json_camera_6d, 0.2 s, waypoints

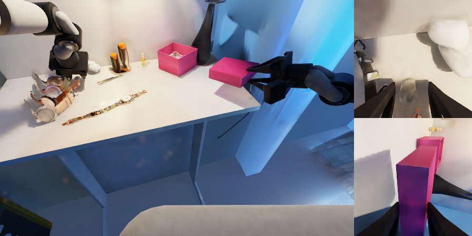R 210 -121 493, -70 -19 69, -27 -82 -50, 32. L -346 -147 607, -24 30 92, 96 -5 26, 39. Base. Camera 348, 0 -70 -72
{"right": {"position": [0.210, -0.121, 0.493], "rotation": [-0.661, 0.538, -0.523, -0.272, -0.821, -0.501], "gripper": 0.032}, "left": {"position": [-0.346, -0.147, 0.607], "rotation": [-0.122, -0.952, 0.280, 0.963, -0.046, 0.265], "gripper": 0.039}, "base": [0.000, 0.000, 0.000]}

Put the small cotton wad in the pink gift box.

{"right": {"position": [0.210, -0.121, 0.494], "rotation": [-0.662, 0.537, -0.523, -0.272, -0.822, -0.501], "gripper": 0.030}, "left": {"position": [-0.346, -0.148, 0.607], "rotation": [-0.120, -0.953, 0.279, 0.963, -0.043, 0.267], "gripper": 0.040}, "base": [0.000, 0.000, 0.000]}
